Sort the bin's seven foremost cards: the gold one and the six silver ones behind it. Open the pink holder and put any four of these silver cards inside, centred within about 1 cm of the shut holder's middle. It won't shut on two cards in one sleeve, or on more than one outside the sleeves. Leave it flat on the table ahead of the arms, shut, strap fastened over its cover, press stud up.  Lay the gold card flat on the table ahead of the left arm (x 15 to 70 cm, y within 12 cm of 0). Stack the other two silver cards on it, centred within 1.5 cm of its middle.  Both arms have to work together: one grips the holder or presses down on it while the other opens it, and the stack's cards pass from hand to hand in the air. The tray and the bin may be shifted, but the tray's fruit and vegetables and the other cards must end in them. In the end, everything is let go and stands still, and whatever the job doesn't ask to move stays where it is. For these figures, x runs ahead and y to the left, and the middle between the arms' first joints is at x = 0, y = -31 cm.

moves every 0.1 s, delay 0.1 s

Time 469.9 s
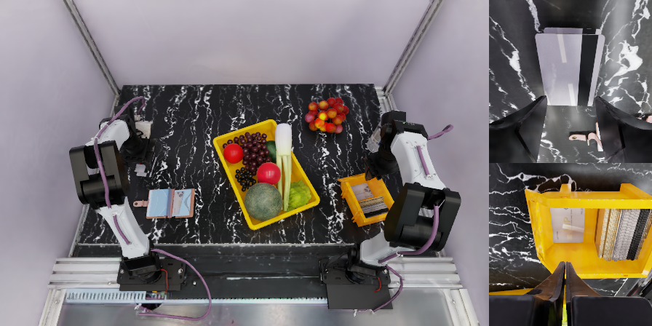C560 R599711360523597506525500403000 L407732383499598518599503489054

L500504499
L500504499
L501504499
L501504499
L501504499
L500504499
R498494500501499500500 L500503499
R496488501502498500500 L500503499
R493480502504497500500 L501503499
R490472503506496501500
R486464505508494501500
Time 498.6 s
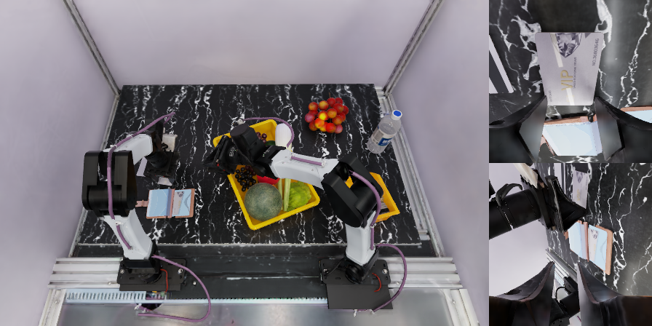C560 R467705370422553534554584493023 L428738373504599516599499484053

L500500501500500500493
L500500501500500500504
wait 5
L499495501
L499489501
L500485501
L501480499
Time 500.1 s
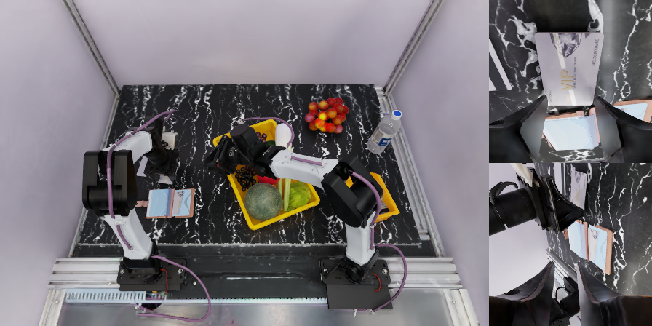C560 R467705370422553534554584493023 L430735372510599513598493483053

L530460487501498476500
L531460487500497475500
L530463486498497476500
L529464486498497477500
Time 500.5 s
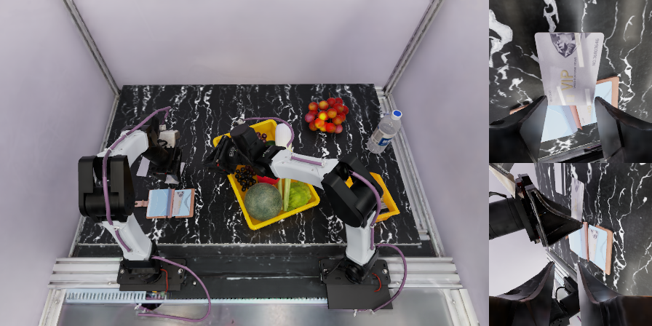C560 R467705370422553534554584493023 L437729370526596513596476483053

L527465487498497478500
L525465488498497479500
R496502501 L523466490499497481500
R492504501 L521467490499498483500
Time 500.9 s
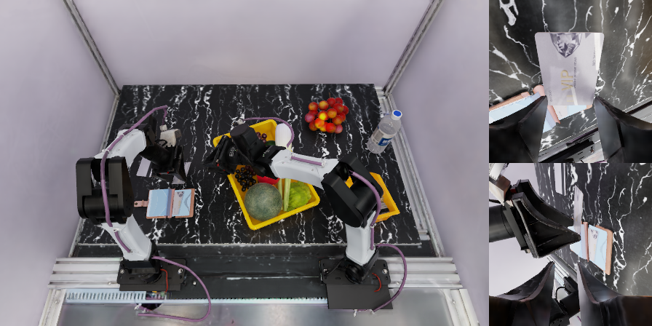C560 R467705370422553534554584493023 L443725367542590509590460486053

R488507502 L518469491499498485500
R486506503 L516470492500498486500
R484504502 L512473494501497489500
R483501502502501503500 L508476495501497492500
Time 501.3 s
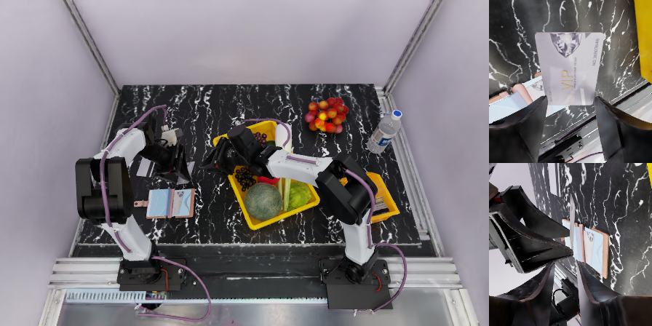C560 R465709370423555533556583492023 L448721366551586507586450487053

R483500503502501503500 L506478496501497494500
R484499504502502503500 L504480496502498495500
R487496505502502503500 L504480497502498495500
R491493504502502503500 L504480497502498495500
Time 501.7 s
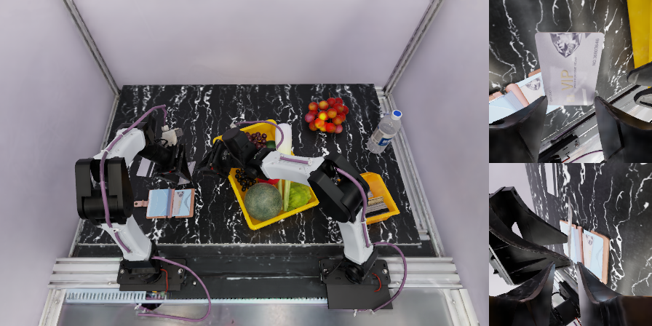C560 R461712370423555532556582493023 L448721365553585507584448488053

R494491504501502504500 L503482498502498496500
R495491504501502504500 L502488499501499497500
R495491503501502504500 L501495499
R495491503501502503500
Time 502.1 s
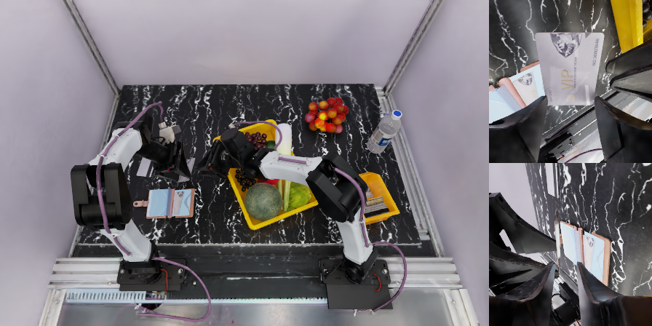C560 R461712370423555533556583493023 L449715365556582510583445488053

R496493503501502503500 L500503499
R497494502 L500503500
R498497500 L499503500
L499503500
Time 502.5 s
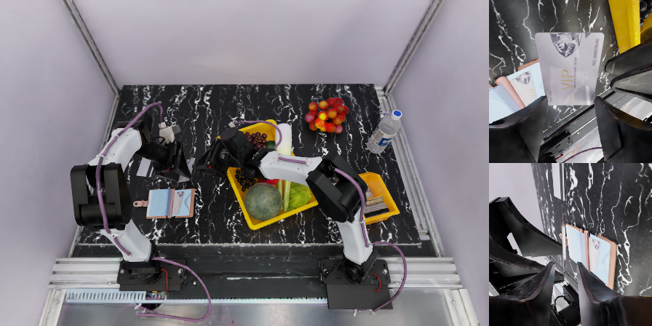C560 R460710371422553535554584493023 L449715365557582509582444488053

L500503500
L500503500
L499503500
L500503500
L500503500
L500503500
L500503500
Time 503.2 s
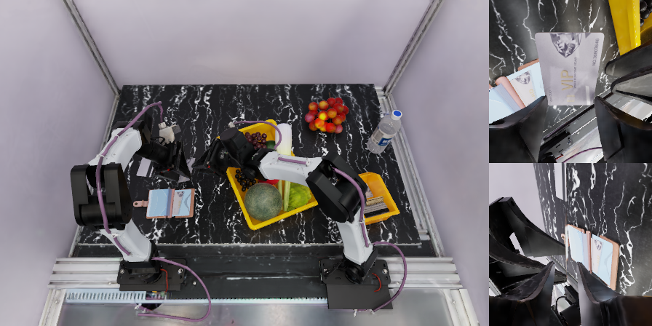C560 R459710371422552535553584493023 L449715365557582509582444488053

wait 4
R498503500
R495505501
R492507501500499499496
R489509502
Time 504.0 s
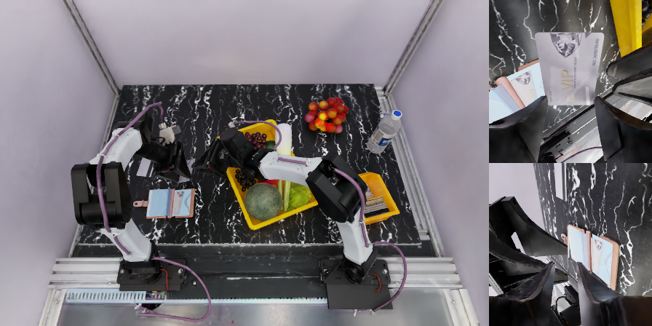C560 R459710371422552535553584493023 L449716365557582508582444489053

R487509503500500500494
R486507504
R489503504
R491498505
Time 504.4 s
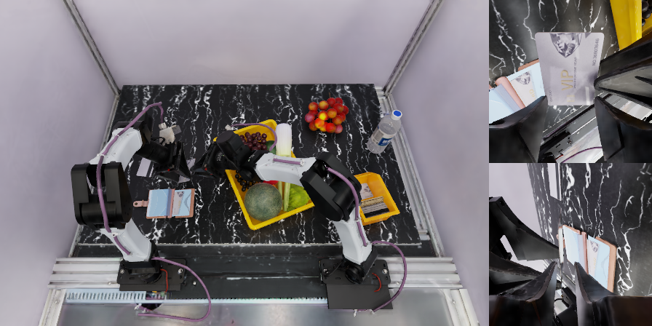C560 R457714370423554534555583493018 L449716365557582508582444489053

R494496505
R495495505
R495495505
R495496505
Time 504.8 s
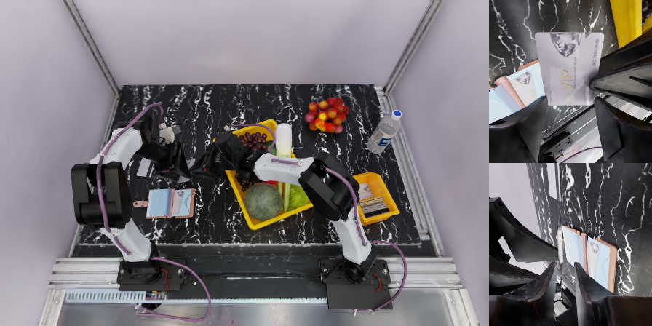C560 R456714371423554534555583493018 L449716365557582508582444489053

R496497504
R497499503
hold
hold
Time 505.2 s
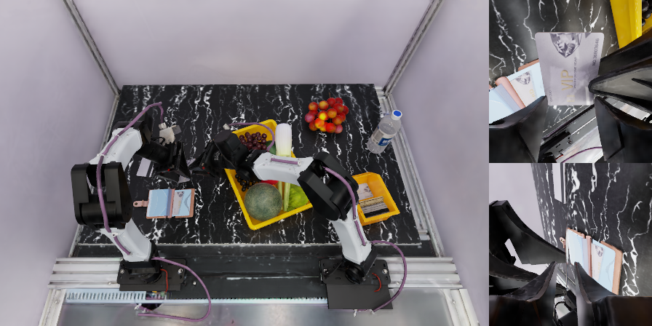C560 R455713372422552535553584493018 L449716365557582508582444489053

hold
hold
R501500500500500499482
R501500500500500499482
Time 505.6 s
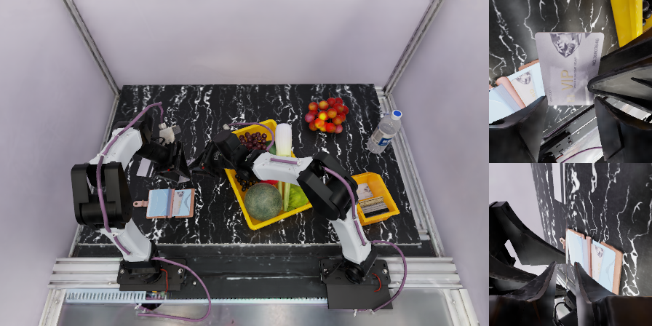C560 R455713372422552535553584493014 L449716365556582508582445489053

R501500500500500499490
hold
hold
hold
hold
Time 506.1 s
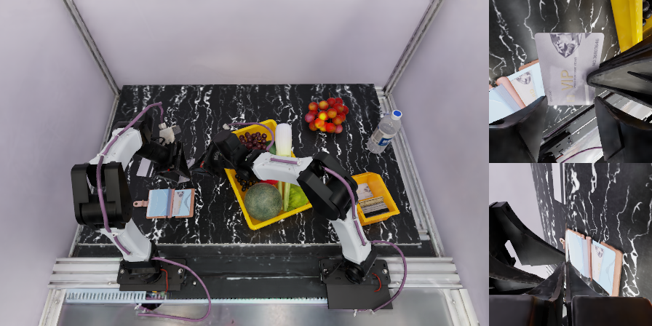C560 R455713372422552535554584493000 L449716365556582508582445489053

hold
hold
hold
L500500500500500500514
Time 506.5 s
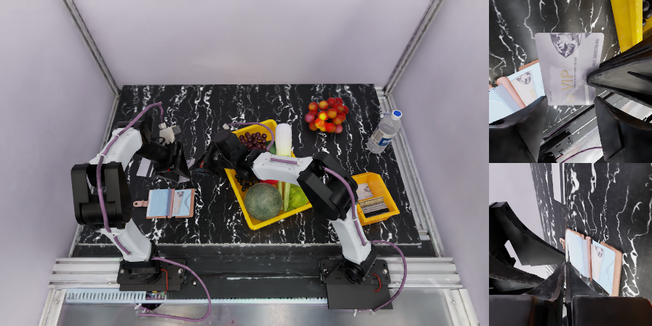C560 R455713372423553535554584493000 L449716365556582508582445489053

hold
hold
L500500500500500500491
L500500500500500500490
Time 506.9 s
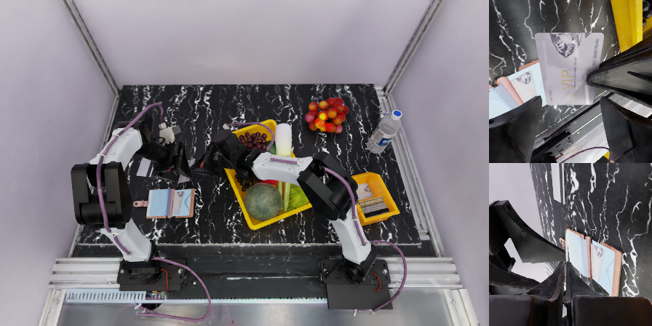C560 R455713372423553535554584493000 L449716365556582508582445489064

L500500500500500500492
hold
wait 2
L500500500500500500509
L500500500500500500509
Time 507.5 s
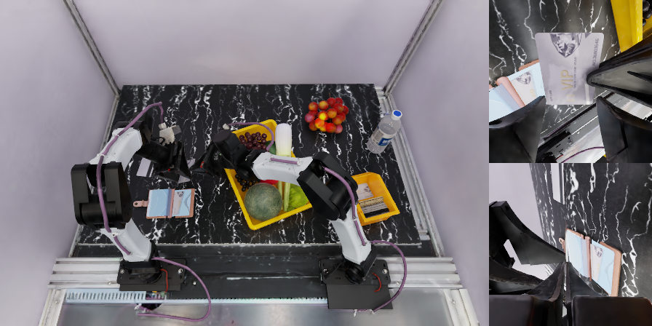C560 R455713372423553535554584493000 L449716365556582508582445489057

L500500500500500500508
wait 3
L496494499
L492488498
L484484497501501502500
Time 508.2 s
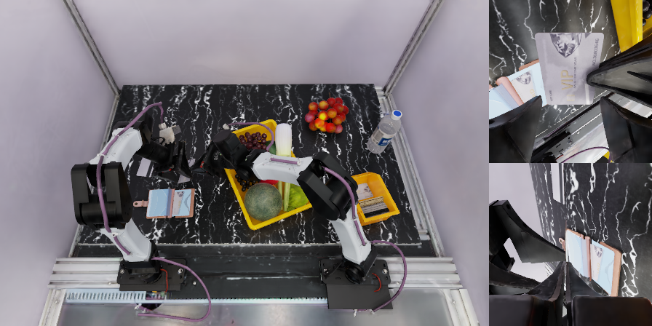C560 R455713372423553535554584493000 L449716365556582508582445489065

L477482497503503503500
R496502494500498500500 L469491494505509508483
R493503488500496499500 L465501490506514512483
R488506479500493498500 L462510488507519515474
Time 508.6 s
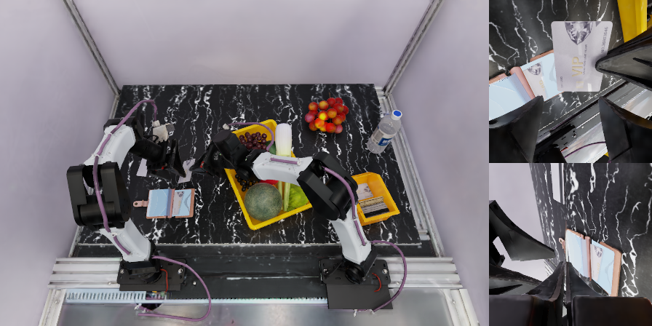C560 R455713372423553535554584493000 L443713364554584508584448487056

R484509471500491496500 L460514488507520517486
R480512464499488495500 L458517488506521518477
R477515461499487494500 L457520486505521518486
R478522464499487494500 L457522484503520519477
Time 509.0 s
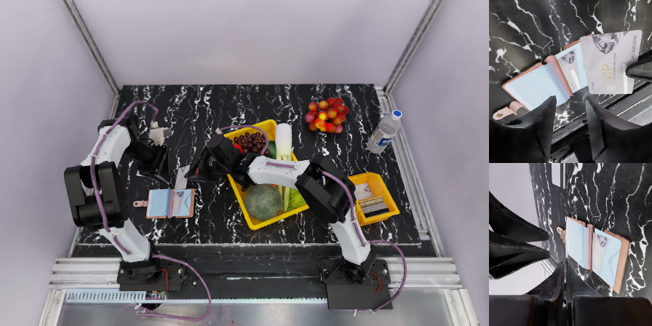C560 R450714364422554530557582499000 L433717363542591506587462470028

R480528466498488494500 L456523484503520519486
R484532475498491497500 L460523488503519518480
R487532484498494500500 L464522492504518517489
R489528492498497503500 L473521496504513512495
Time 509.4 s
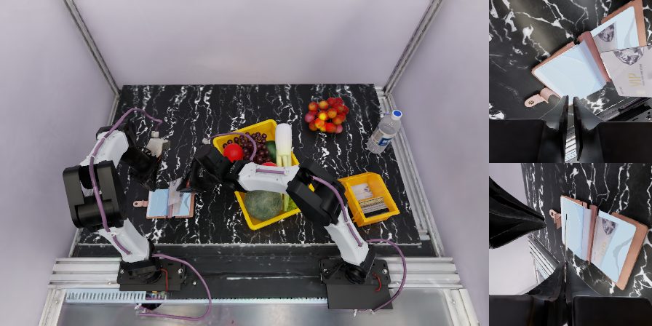C560 R445719355422558522560580504000 L422724358528596501586476455003

R489522496499498505500 L481522498503508508500
R492515496499498504500 L487519500502504505500
R495511494499498503500 L491519500502502503500
R497509493498498502500 L494514500
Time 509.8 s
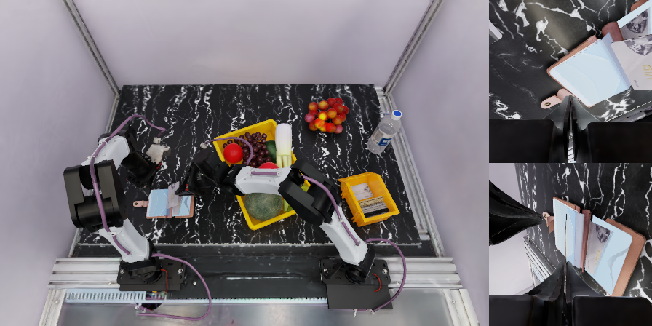C560 R442724355420556521559581505000 L418730358520598502584483448000

R497509493498498502500 L495510498
R498511492497498501500 L496505498
R499511492497498501500 L496504497
R500512493497499500500 L496504496
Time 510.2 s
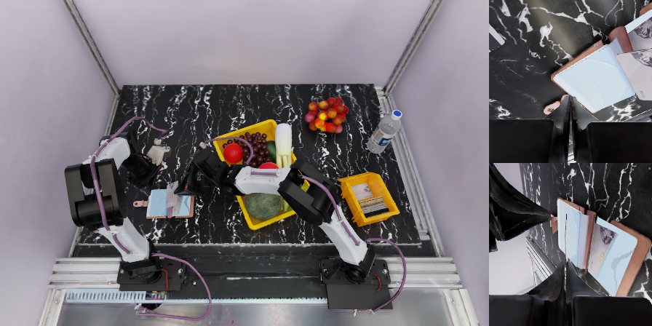C560 R442723355419555521557582506000 L418732358520598503583484447000

R501511494 L497504495
R501507497 L497503495
L498502497
hold
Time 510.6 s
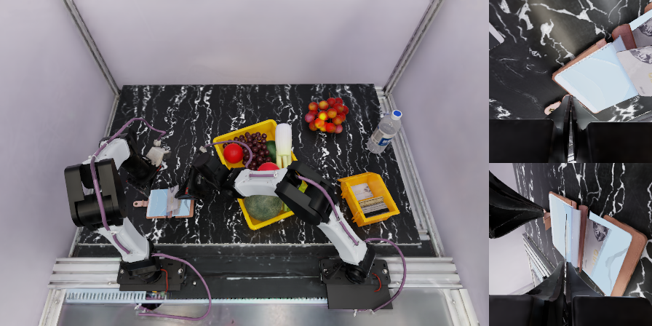C560 R442727353419556519557582505000 L417733357520598502583485447000

R500498501
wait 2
R501501501 L500505500499501500500
R502503502 L499510499
R502502502 L499512499
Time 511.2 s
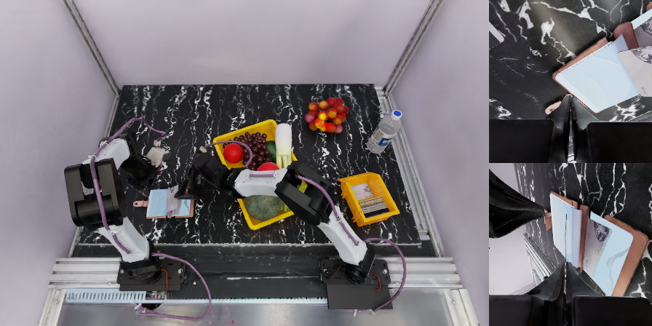C560 R442726353419555519557582504000 L417733357519598502583484446000

R502502502 L499511500
R501501502 L499509502
R501501502 L499508504
R501501502 L500506502
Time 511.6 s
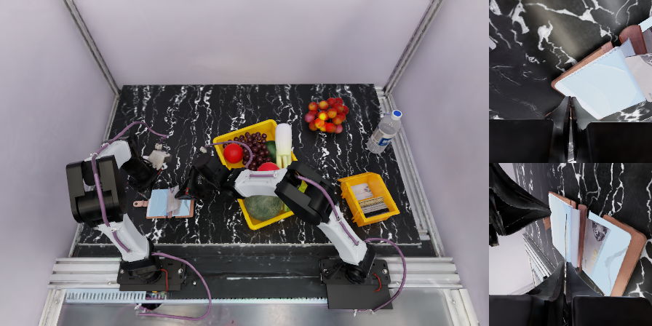C560 R442727353419555519557582504000 L416737356520598500583484446000

R501501502 L500503502
R501501502 L500501501
hold
R500500503
R500500505
R500500504
R500500504
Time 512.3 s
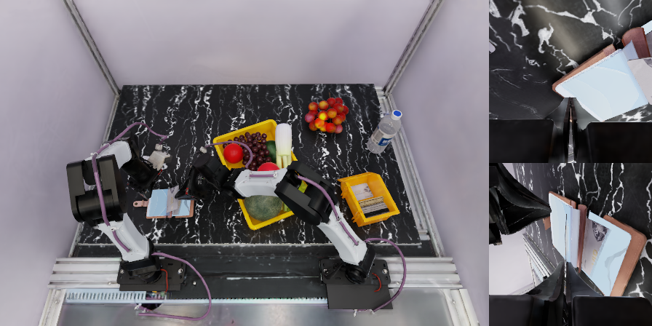C560 R442727353419555519557582504000 L416738356520598500583484446000

R500499505
R500498505
R500499505
R500500505
R499500505
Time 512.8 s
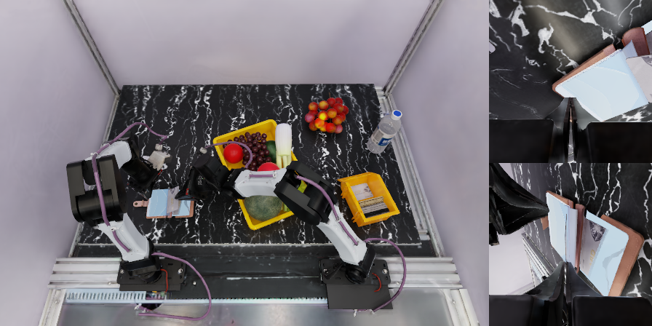C560 R442728353419556518557582504000 L416738356519598500583484446000

R499500504
R498499502
R498498502
R497497502
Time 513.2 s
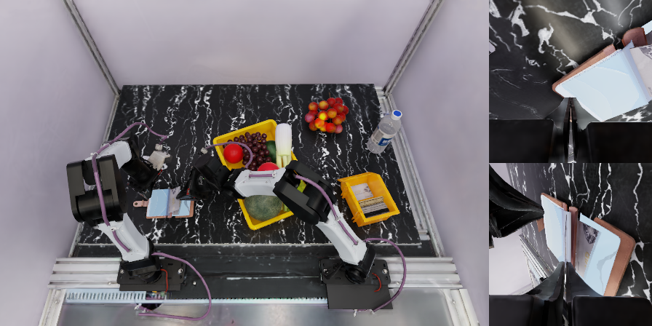C560 R443729354420557518558581503000 L416738356519598500583484446000

R497497502
R497496502
R497495502
R497494502
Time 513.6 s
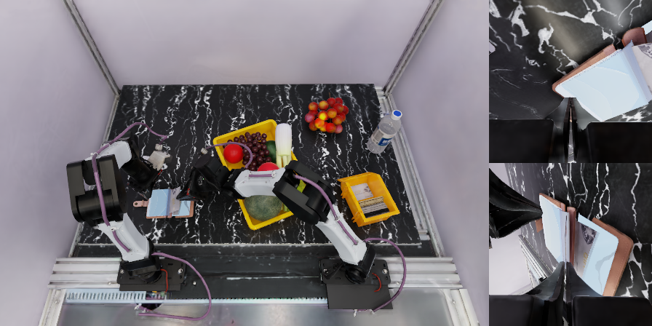C560 R443730354420557518558581503000 L416738356519598500583484446000

R497494502
R498495502
R498495502
R498496502
R498496502
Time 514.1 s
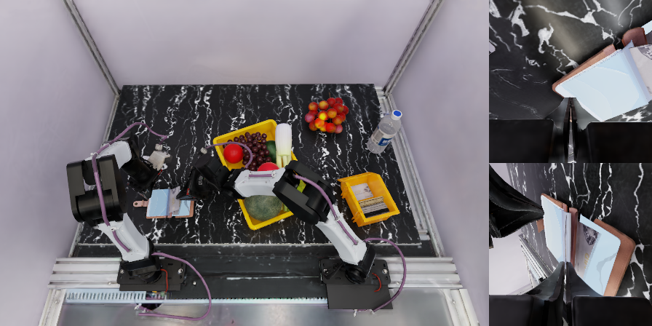C560 R442730354419556518558581504000 L416738356519598500583484446000

R498496502
R498496501
R499496501
R499497500
R499497500
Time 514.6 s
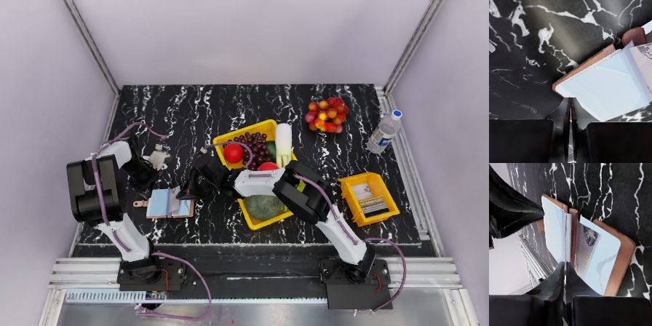C560 R442729354419556519558581504000 L416738356519598500583484446000

R499497500
R499497500
R499497500
R499497500
R499497500
R499497500
R499497500
R499497500
R500496500
R502494500
R502492500
R502490500
R501489500
R500488500
R499489500
R497490500
R497490500
R498490500
R498491500
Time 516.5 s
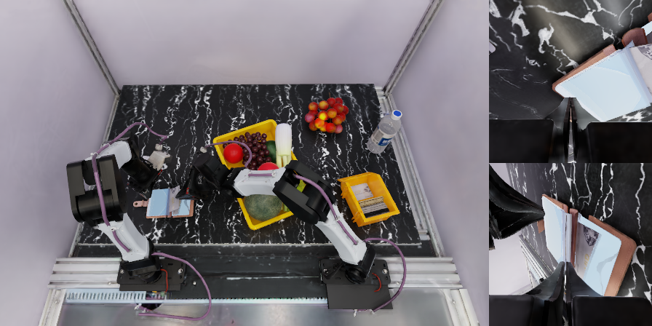C560 R442729354420557518559581504000 L416738356519598500583484446000

R498491500
R498491500
R498491500
R498491500
R498491500
R498492500
R498492500
R498492500
R499492501
R499493501
R499493501
R499495500
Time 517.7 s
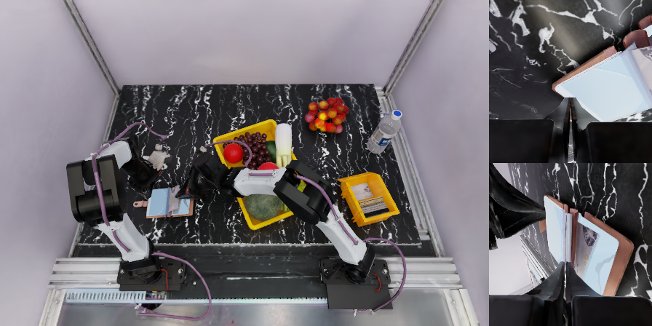C560 R442728354420557519558581504000 L416738357519598500583484446000

R499498500
hold
hold
R500502501 L501502500
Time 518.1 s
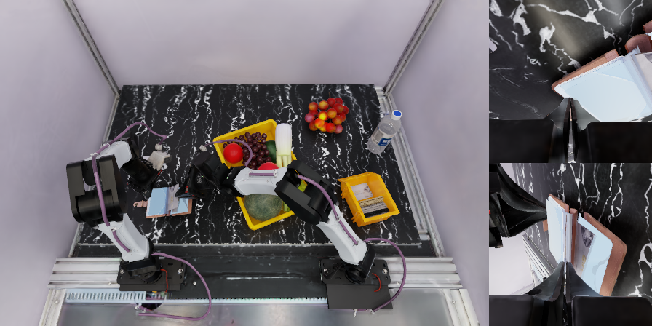C560 R442727355419556519558582504000 L416738357519598500583484446000

R500502501
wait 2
R500502500 L501502500
L501502500
L501502500
R501503500
R502505500
R504505500
R506504499
R508504499 L501502500
R510504499 L501502500
R511505499 L501502500
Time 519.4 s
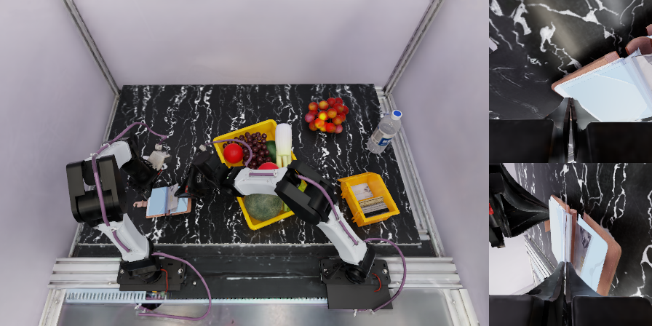C560 R441726355419555519557582505000 L416737357519598501583484446000

R510505499 L501502500
R510504499 L501502500
R511503499 L502502500
R511502499 L502502500
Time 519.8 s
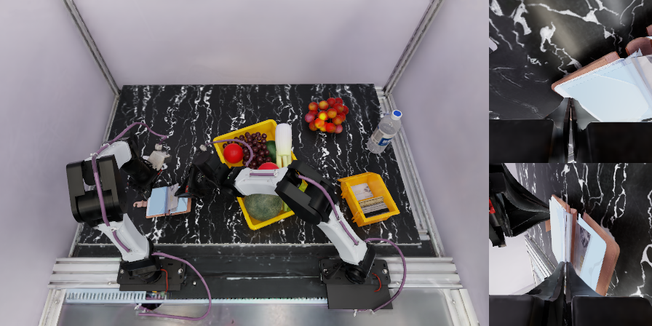C560 R442726355419555519556582505000 L416737357519598501583484446000

R512501499 L502502500
R511502498 L502502500
R511505498 L502502500
R511507498499500497500 L502502500
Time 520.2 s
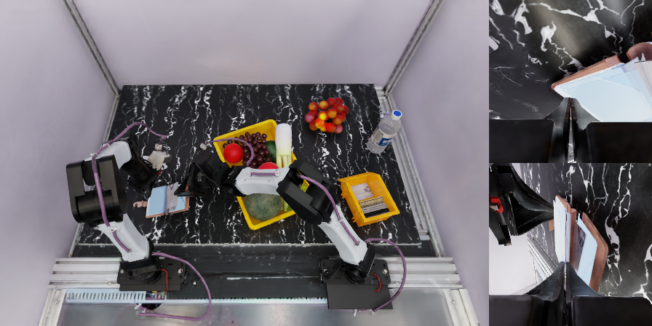C560 R442724355418554520555583505000 L416737357518598501583485446000

R511509497499499497500 L502502500
R511510497499499497500 L502502500
R510510497499499497500 L502502500
R508510498499499497500 L502502500
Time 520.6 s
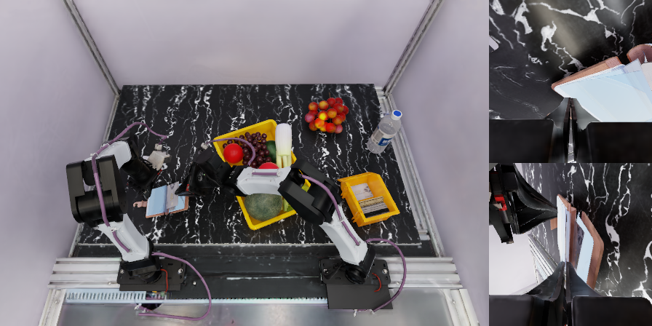C560 R443723355418553520555583505000 L416737357518598501583485446000

R506510498499499497500 L502502500
R505512497499500496500 L502501500
R505515497498500495500 L502500500
R505514498498500495500 L502500500
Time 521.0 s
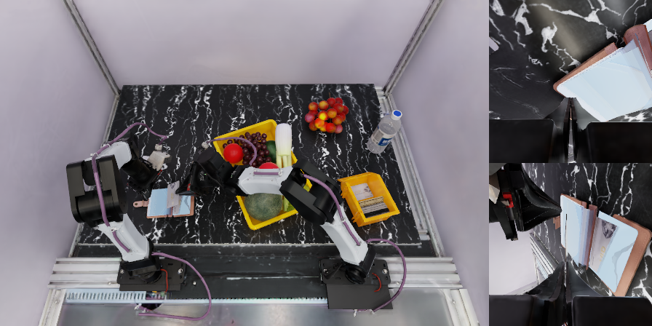C560 R443722355417552520554584507000 L416738357518598501583485446000

R504512498498500496500 L502500500
R504511498498501496500 L502500500
R503510499498501497500 L502500500
R502509499498501497500 L502500501
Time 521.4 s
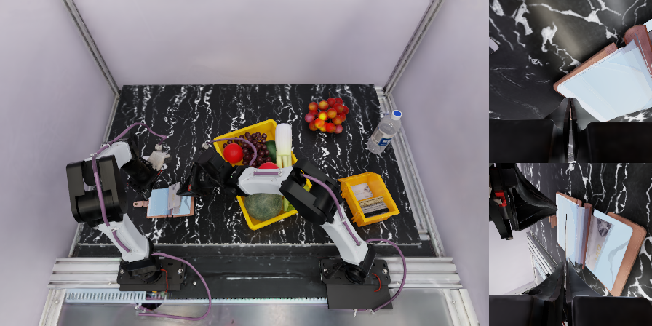C560 R444723355418554519556583506000 L416738357518598501583485446000

R501507500 L502500501
R501506500 L502500501
R500504501 L502500501
R499503501 L502500501
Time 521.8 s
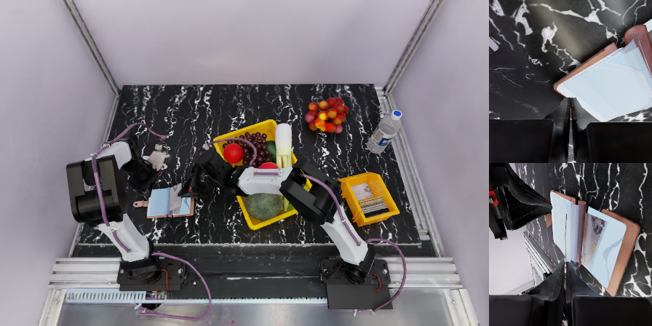C560 R445725354419556519557582505000 L416738357518598501583485446000

R499502501 L502500501
R499502500 L502500501
R499502500 L502500501
R499502500 L502500501
R499502501 L502500501
R499502500 L502500501
R499502501 L502500501
R499502500 L502500501
R499502500 L502500501
L502500501
R499498501 L502500501
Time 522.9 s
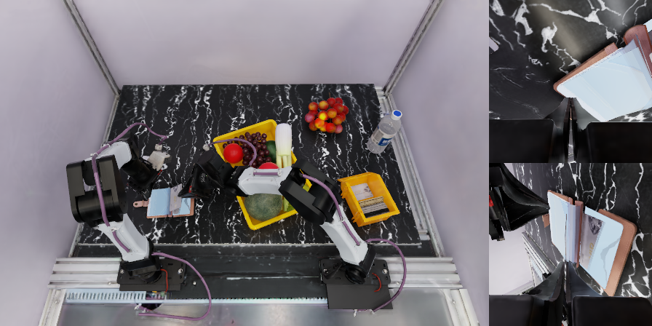C560 R445726354419556518558581504000 L416738357518598501583485446000

R499498501 L502500501
R499498501 L502500501
R498495501501499499500 L502500501
R498493502501498497500 L502500501
R497491503501497496500 L502500501
R497491502502497496500 L502500501
R497497500502497496500 L502500501
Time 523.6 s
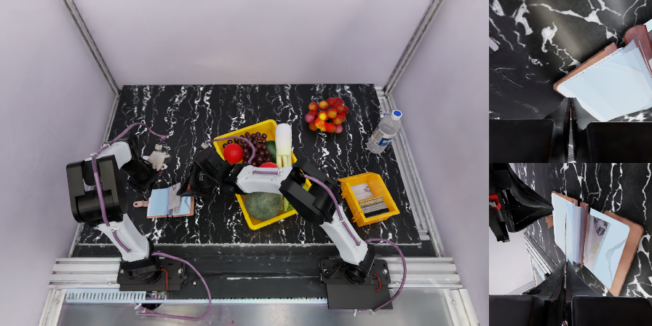C560 R444723355420557518558581505000 L416738357518598501583485446000

R497503498501497496500 L502500501
R498505498501498497500 L502501501
R499504498501498497500 L502500501
L502500501
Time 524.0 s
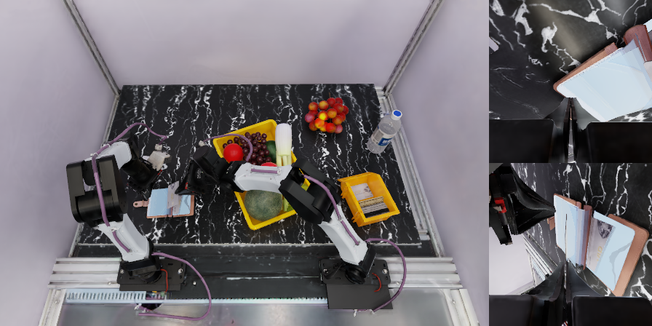C560 R443723355421559517560580505000 L416738357518598501583485446000

L502500501
R499498500 L502501501
R499498500 L502500501
R499498500 L502500501
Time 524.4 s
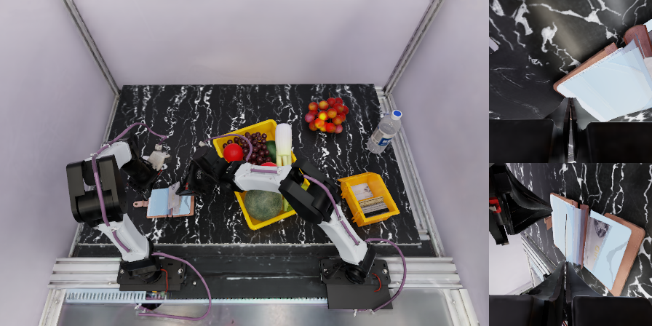C560 R443724355422560517561579505000 L416738357518598501583485446000

L502500501
L502500501
L502500501
L502500501
